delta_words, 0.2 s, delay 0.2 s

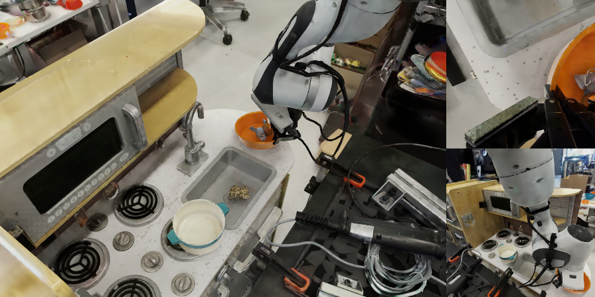R 158 750 717, -17 98 3, -52 -12 84, 4. Camera 867, 0 74 67, 100 0 0

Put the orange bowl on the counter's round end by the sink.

R down 17 near 1 tipnear 1 open 27
